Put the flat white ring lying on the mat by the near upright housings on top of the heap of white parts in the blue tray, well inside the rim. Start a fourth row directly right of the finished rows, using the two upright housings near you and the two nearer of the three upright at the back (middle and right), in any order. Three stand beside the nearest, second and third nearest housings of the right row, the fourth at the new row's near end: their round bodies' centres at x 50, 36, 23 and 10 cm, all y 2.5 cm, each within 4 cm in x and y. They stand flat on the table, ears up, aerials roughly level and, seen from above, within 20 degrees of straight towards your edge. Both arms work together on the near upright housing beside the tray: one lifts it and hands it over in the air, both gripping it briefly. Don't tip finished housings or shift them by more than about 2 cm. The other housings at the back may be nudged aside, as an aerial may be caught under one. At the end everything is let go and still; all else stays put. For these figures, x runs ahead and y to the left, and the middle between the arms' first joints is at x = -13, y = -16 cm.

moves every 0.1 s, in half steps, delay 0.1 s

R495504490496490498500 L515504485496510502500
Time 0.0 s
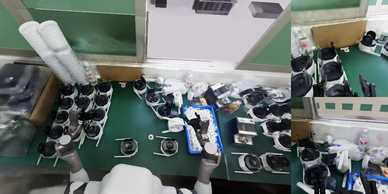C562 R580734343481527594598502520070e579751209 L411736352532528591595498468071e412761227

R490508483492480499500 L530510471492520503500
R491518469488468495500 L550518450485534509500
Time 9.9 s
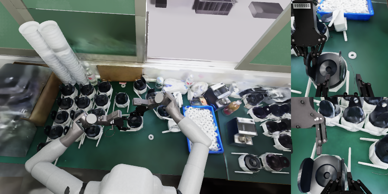C562 R483751349431572493489500599012e576703289 L475745327580559509511499401056e366711262

L514508503500500500490
L529516506500500500490
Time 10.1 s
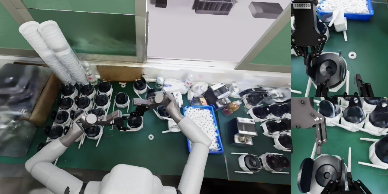C562 R483751349431572493489500599012e576703289 L476745328580559509512500401053e366712263

L534522503500502500487
L534522503500502500492
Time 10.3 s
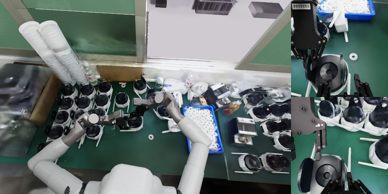C562 R483751349431572493489500599012e576703289 L480747328580559509511500401045e368714265

L528520502500500500492
L524518500
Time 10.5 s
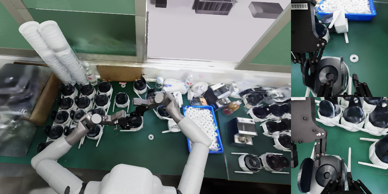C562 R483751349431572493489500599012e576703289 L483749329581558509511500401040e370715267

L512512499498500502461
L506506497498500502462
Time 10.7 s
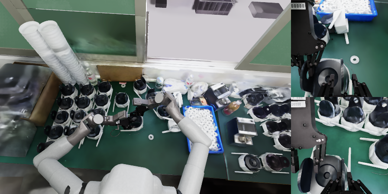C562 R483751349431572493489500599012e576703289 L484751329580559509511499401025e370716267

L502502500500500500476
L500500500502500500486
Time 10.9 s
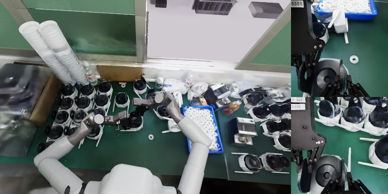C562 R483751350431572493489500599012e576703289 L484751329580559509511499401015e371716268

L500500500502500500486
L500500500500502500486
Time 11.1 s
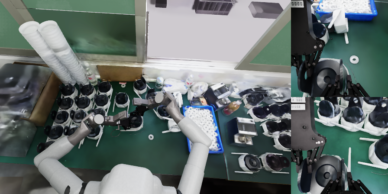C562 R483751350431572493489500599012e576703289 L484751329580559509511500401015e371716268

hold
hold
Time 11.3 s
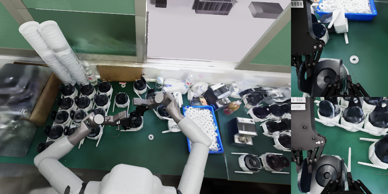C562 R483751350431572493489500599012e576703289 L484751329580559508511499401015e371716268

hold
hold
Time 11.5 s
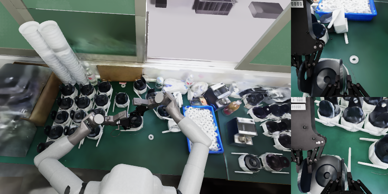C562 R483751350431572493489500599012e576703289 L484751329580559508511499401015e371716268

R500500500498500500529
R500500500498500500529
R498500500500502500523
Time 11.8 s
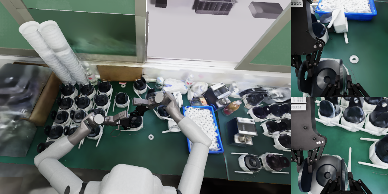C562 R483751349431572492489501599034e576703289 L484751329580559508511499401015e371716268

R498500500500500500506
hold
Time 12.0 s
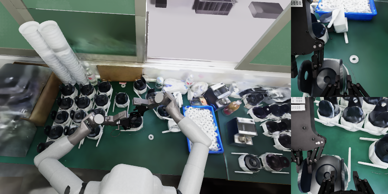C562 R483751349431572492490501599039e576703289 L484751329580559508511499401015e371716268

hold
hold
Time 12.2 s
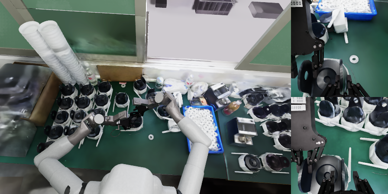C562 R483751349431572492489501599039e576703289 L484751329580559508511499401015e371716268

R516482503500502500510
R534464503500504500510
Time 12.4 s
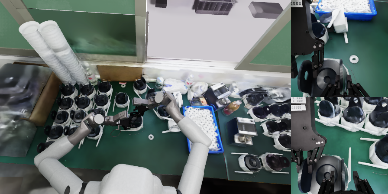C562 R484751349431572492490501599043e577702288 L484751329580559508511499401015e371716268

R562482477502506482515
R582512445505504465510
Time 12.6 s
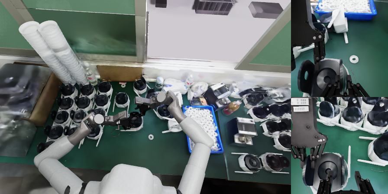C562 R490748348435575494493501600052e581700286 L484751329580559508511499401015e371716268

R565532436505498465507 L493498507500488500490
R546538446504498472500e532468481 L483496514500476500490
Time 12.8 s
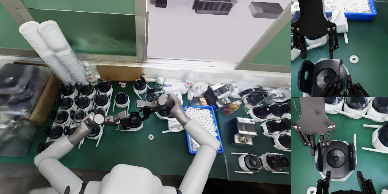C562 R497751342445583496493500600057e586697283 L484750330580559511514500401015e370716267

R536542449502498474500e521470486 L477502514500460500490
R540542450502498472500 L477506516500450500490
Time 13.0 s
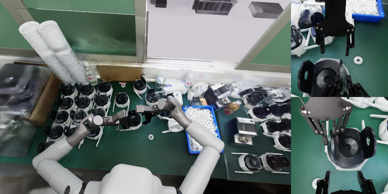C562 R501755337453588496492500600058e589694282 L481750333578558523529500404015e369717264

R538542451504498472500 L477510514498448502490
R536542451504496472500 L475510516498448502490
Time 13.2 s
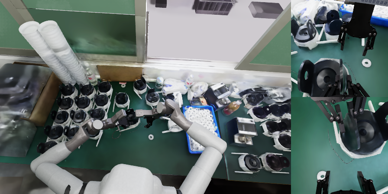C562 R505760332462593497492500600058e590693281 L479750335571559538547500412015e368719261

R534544451502496474500 L472508523500448500490
R534546453502498476500 L468508529500448498490e531566483
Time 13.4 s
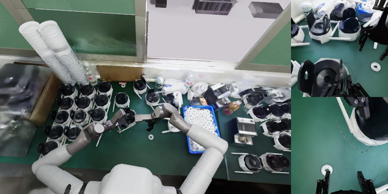C562 R508764327471596497491500600058e591692280 L475751339562559552564500423015e369723259

R530550457502498478500 L471508531498448498490e547580492
R527554460500498480500 L476508528498446498490
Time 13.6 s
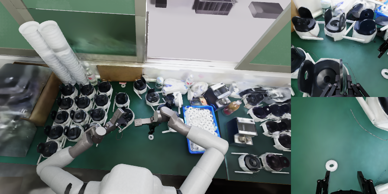C562 R512769323479598499491500600058e591692280 L471751343550559563578500438015e374730258

R521556468501498484500 L482506524498446498490
R516558473499498488500e494508505 L488504521498448498490
